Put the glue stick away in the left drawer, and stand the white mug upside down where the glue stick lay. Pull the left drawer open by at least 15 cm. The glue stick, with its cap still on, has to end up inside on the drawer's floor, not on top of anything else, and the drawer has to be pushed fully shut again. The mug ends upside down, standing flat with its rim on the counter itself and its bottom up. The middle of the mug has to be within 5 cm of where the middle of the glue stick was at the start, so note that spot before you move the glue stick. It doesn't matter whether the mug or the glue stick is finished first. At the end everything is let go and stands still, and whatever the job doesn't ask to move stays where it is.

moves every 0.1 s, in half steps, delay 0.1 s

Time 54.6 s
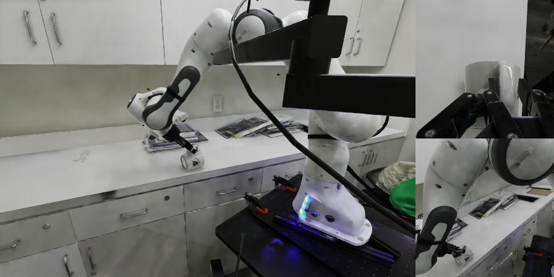C520 R482594461563570533552494415033e532479400

R483484523518502498500
R483482519517502500500
R487484511513500500500
R489488504509500501500
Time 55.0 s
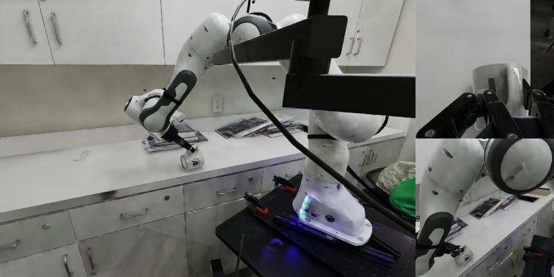C520 R481593464564568536551498414033e530481400

R494494500
hold
hold
R504502501
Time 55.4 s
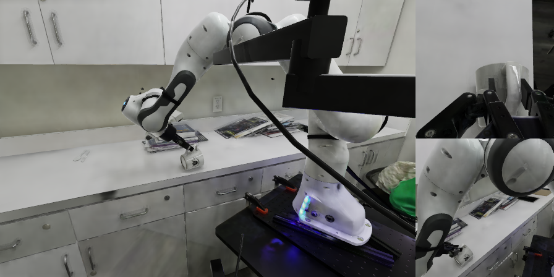C520 R480592464563567538551501414033e530482399

R504502501
hold
hold
hold
R502502499498500501468
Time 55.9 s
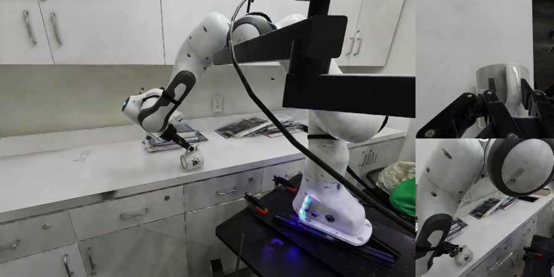C520 R480592464564567538551501414033e530482399

R502502499498500501468
R502502499498500501471
R502502499498500501481
R502496499498500501483
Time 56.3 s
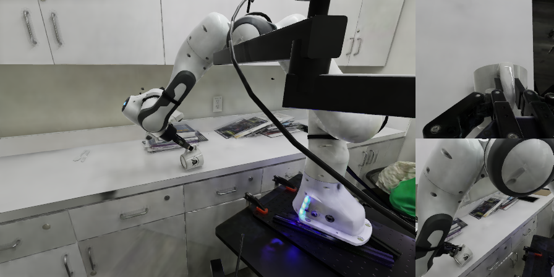C520 R480592464564567538551501414018e530481399

R504492499497500503483
R507482502491500512483
R512470504488500519490
R520458508475498538490
R529446509464498555490
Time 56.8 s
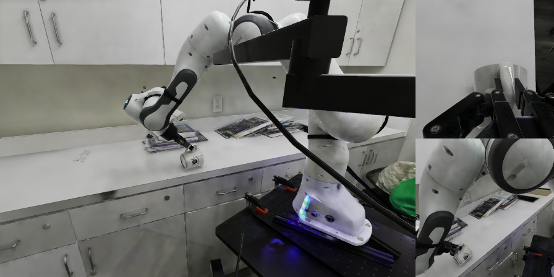C520 R480591466560571537551502414018e535477400

R540444505453498572490
R547444502448498580490
R552458496446498587490
R550472491447498589490
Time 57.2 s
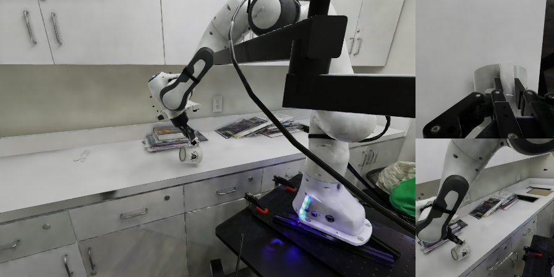C520 R485587471530594516550499413018e551465405

R540492488449498590490
R532504489453496589490
R521516493459496582490
R509510497474498564490
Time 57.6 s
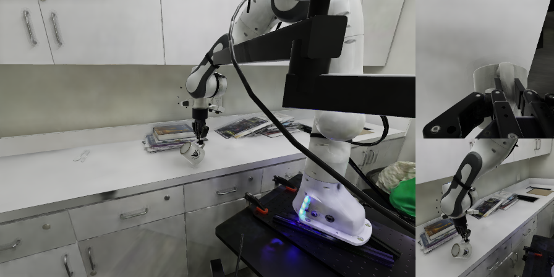C520 R491590470488598487550495414018e565458408

R503516503473498567490
R493526505470500572490
R490540508464500578490
R490554514468498571490
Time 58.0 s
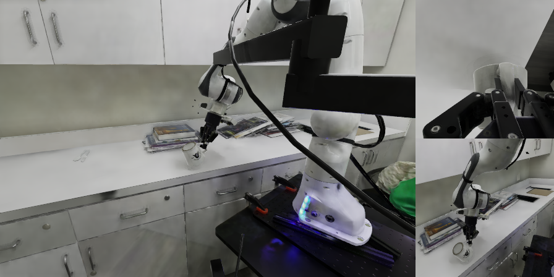C520 R494595469457586471550496414018e567460414

R486560520475498560490
R474550522486498543490
R464538519494498530490
R459516517498498520490
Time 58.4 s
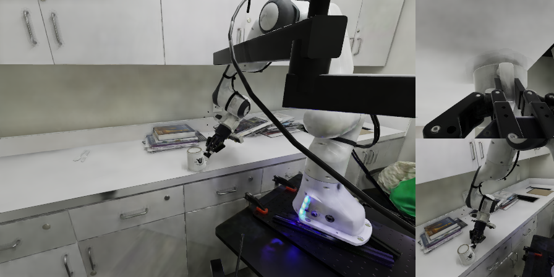C520 R497606469440570462551497414018e565466425

R463502515500500513490
R471498514501500510490
R477496512501502508490
R481494513501502508490
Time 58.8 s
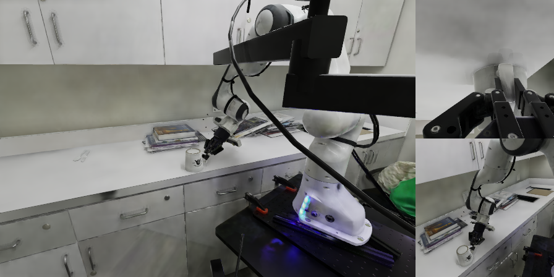C520 R494607470439569461552497415018e563469428

R483494512501502508490
R483494512501502508490
R483494512501502508490
R485494512501502508490
R488494508500500506490
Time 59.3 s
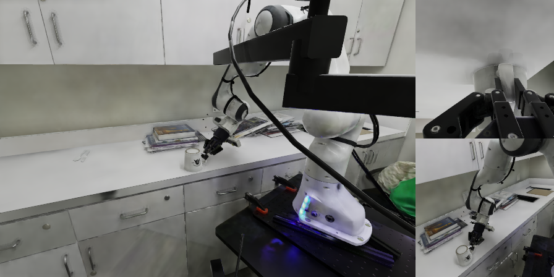C520 R493608471437568462551499414018e563469429

R493494505
R496494501
R498494501
R499494498
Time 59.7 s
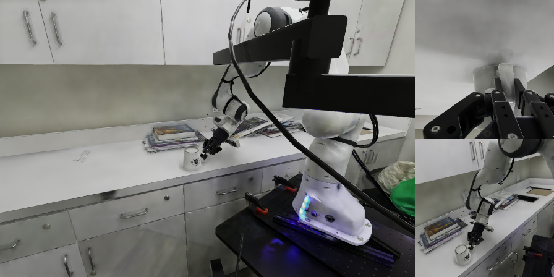C520 R492608471436567462551500414018e563470429

R499494498
R501496497
R501496497
R502496499
R502496499
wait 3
R501496497502500499527
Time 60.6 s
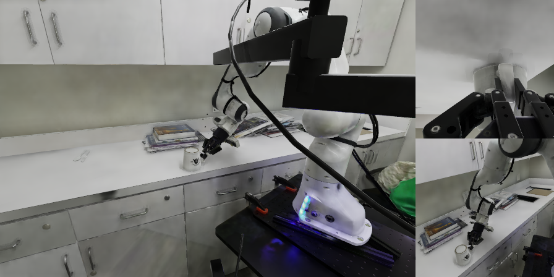C520 R492607471436567461552499414018e563470429

R502496499502500499527
R501496497502500499526
R504502499501500497517
R512504498499500498507
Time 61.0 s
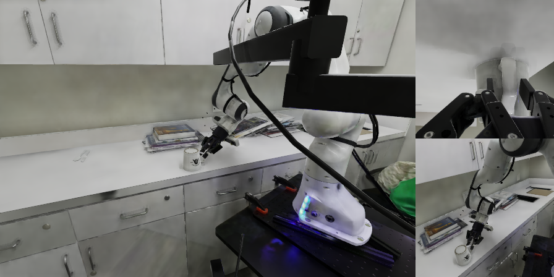C520 R491605472436566462552501414041e563469429

R517500500
R533480510
R545458518
R565430528
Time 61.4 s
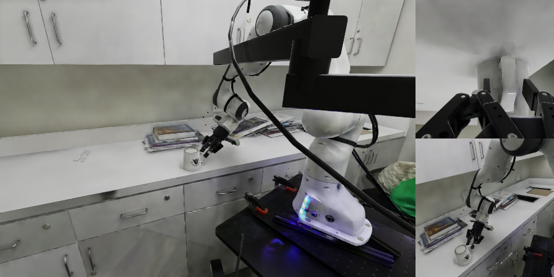C520 R493603473435565462551501414045e566468428

R580410535
R582410533498500494500
R575416526497500492500
R558442513497500492500
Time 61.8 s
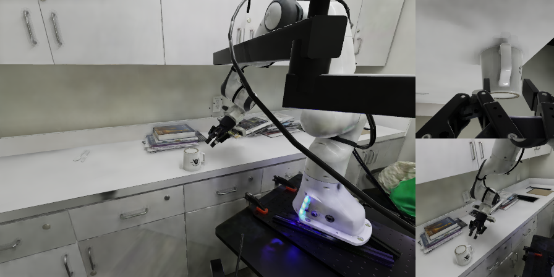C520 R503589480434565463551503414045e572463424

R542466504497500492500
R527490497497498491500
R517504494497498491500
R513510495497498491500
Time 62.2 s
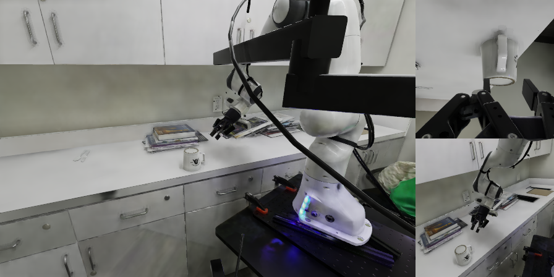C520 R506584481433565463551503414045e576460421

R513510495497498492500
R514510497497498492500
R512510498497498492500
R510508499497500492500
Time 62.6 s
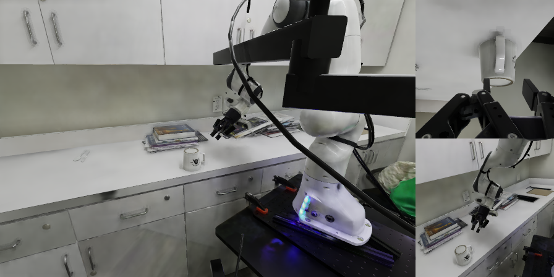C520 R507584481435566462551501414045e576460421

R506506500
R503504501
hold
hold
